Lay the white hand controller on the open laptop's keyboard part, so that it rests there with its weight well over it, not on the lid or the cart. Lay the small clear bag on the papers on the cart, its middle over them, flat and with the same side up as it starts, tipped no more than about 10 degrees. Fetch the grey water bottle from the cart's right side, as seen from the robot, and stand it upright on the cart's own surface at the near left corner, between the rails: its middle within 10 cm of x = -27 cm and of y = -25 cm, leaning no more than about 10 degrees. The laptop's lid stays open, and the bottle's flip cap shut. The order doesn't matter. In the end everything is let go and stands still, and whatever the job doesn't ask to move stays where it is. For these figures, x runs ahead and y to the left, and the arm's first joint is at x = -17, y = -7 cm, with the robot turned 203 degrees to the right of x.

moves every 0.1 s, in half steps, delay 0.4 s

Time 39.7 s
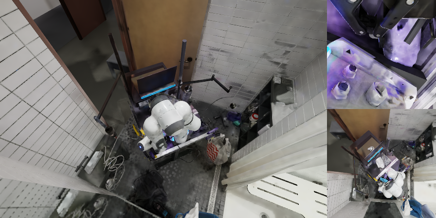C557 R499819384550567556576498435060e503662345

R483478451506504498490
R493458462506504500490
R498434469508504499490
R501442474506504500490
R498456482
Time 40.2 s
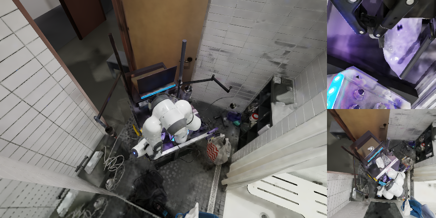C557 R491815373549567556577498436059e506661346

R499474492
R500484500506502500490
R501490504508500499490
R501494504508500499490
R498496501506500500490
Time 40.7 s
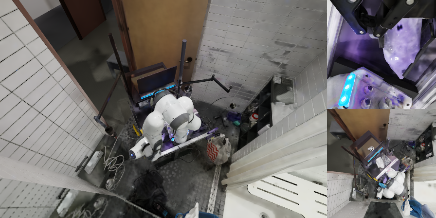C557 R489808368550567555576497435059e509658351

hold
R496500499
hold
hold
hold
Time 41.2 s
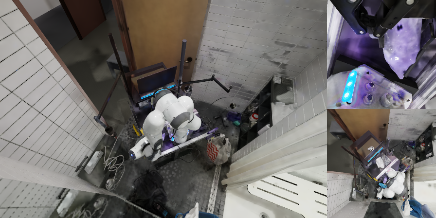C557 R490806368551565556575499434059e509657352

hold
hold
hold
hold
hold
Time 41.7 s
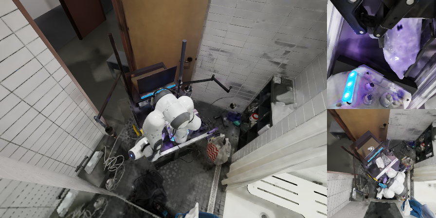C557 R490806368551565557575499434059e509657351

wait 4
R492484503498498501490
R485468505496496501490
R475446513494496502490
R469430520492496501490
R468416530490496501490
R470408540489496504490
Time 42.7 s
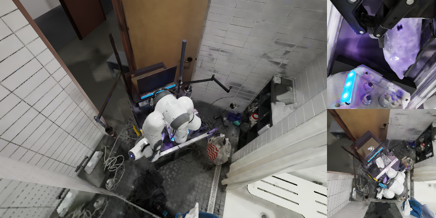C557 R489806368550564558576500435059e509657352

R479408554489494504490
R489412565489494504490
R503420580491494503490
R510430588493494505490
R522448586492498507460
